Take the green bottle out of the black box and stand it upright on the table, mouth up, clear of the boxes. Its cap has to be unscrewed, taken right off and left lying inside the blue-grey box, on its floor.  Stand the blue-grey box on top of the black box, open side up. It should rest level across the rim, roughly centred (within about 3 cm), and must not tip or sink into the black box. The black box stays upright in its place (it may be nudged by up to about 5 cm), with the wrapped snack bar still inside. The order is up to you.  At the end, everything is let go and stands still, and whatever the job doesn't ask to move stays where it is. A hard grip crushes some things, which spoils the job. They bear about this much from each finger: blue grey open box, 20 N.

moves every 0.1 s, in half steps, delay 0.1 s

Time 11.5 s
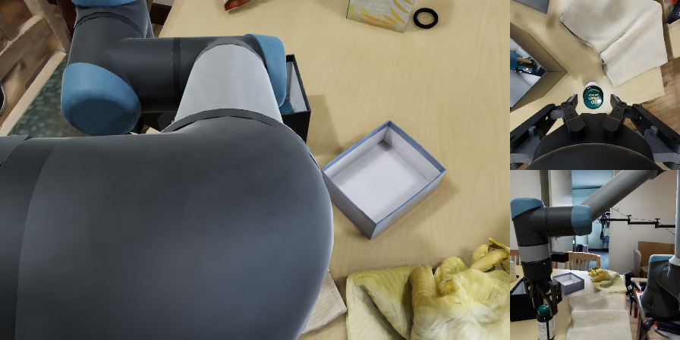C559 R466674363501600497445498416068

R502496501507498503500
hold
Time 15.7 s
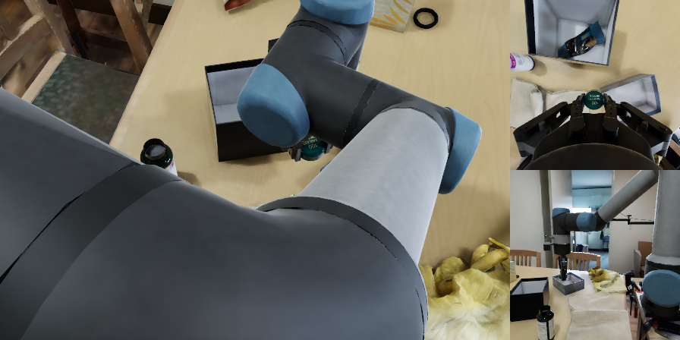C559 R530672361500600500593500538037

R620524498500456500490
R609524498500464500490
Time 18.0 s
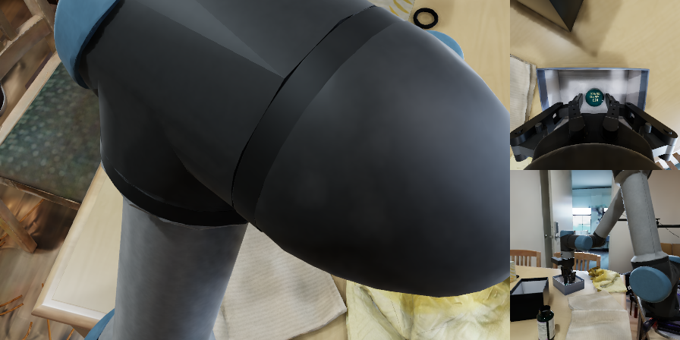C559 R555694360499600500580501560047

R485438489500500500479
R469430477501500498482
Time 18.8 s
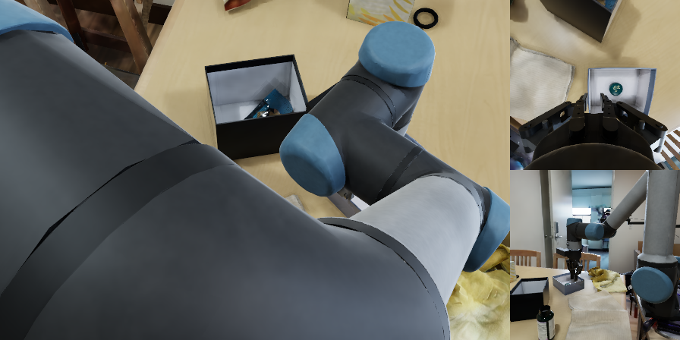C559 R540680349503600503580496560027

R490500493
hold
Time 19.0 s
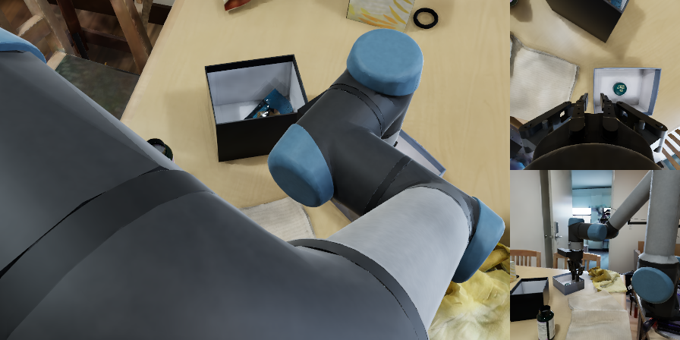C559 R539680348503600503580495560027

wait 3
R500514500
R500528500
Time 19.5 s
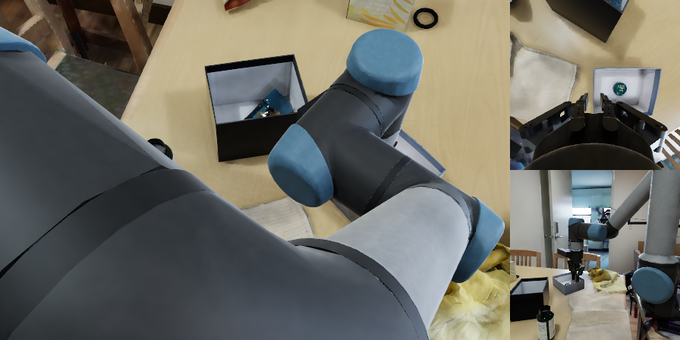C559 R539681348504600503580495560027

R500548500
R502556501
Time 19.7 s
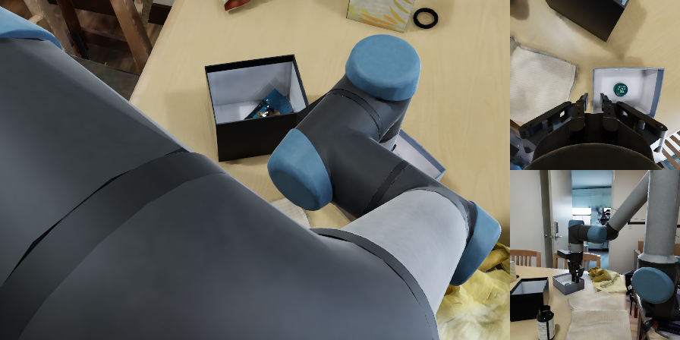C559 R539684348504600503580495560027

R500550500
R500536500
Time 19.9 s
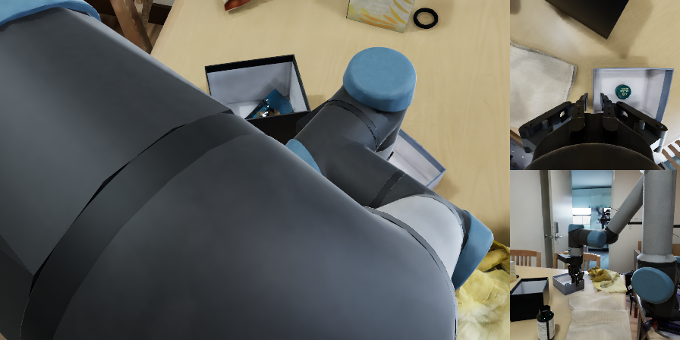C559 R539689348504600503580495560027

R498518499498500499478
R498508499498500499478
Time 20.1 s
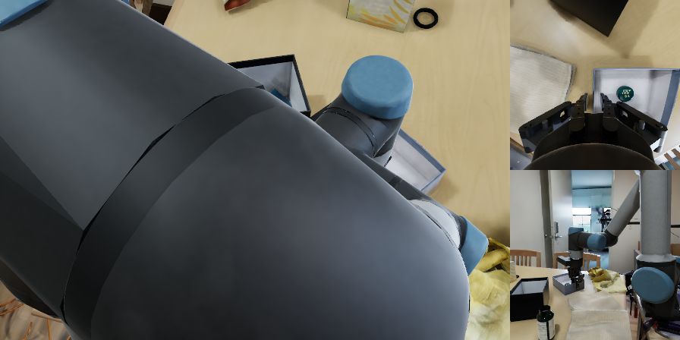C559 R539691348504600503580495560024

R498502499500500500481
R500502500499500502495
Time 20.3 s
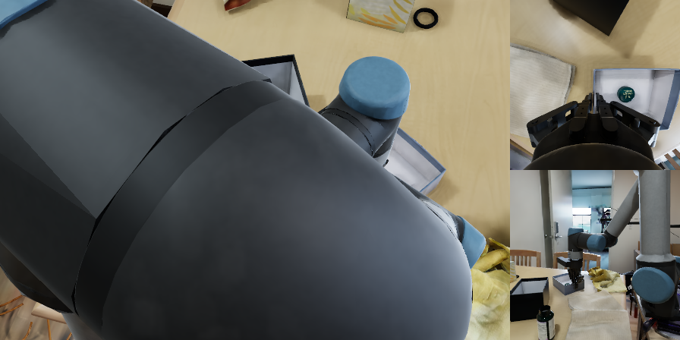C559 R539691348504600503580495560005

hold
hold
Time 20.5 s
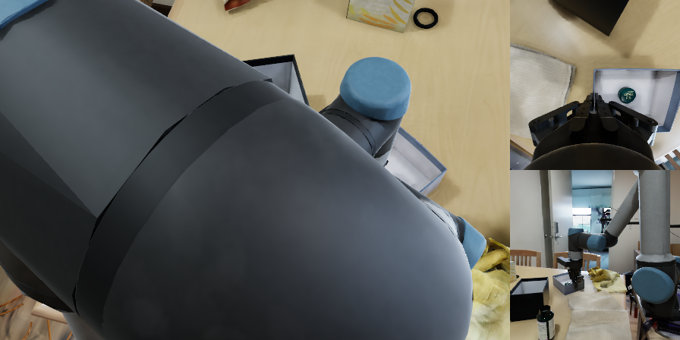C559 R539691348504600503580496560005

R501492498
R501482498
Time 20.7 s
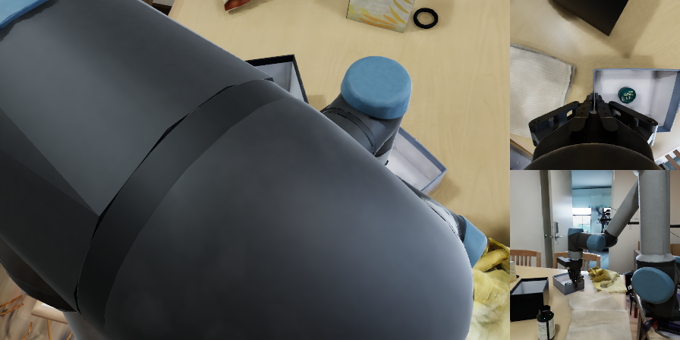C559 R539691348503600502580496560005

R500458500
R500440500
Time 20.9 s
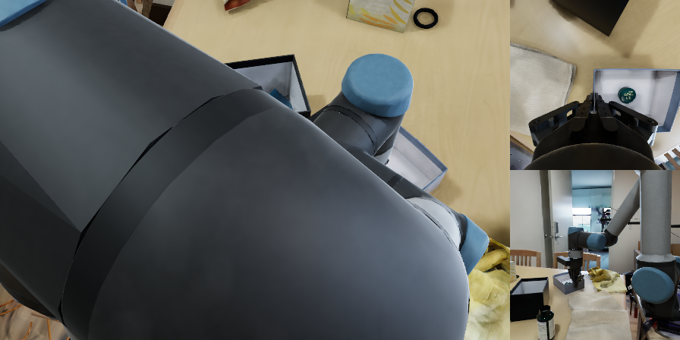C559 R539689348503600502580496560005

R501438503
R502448501
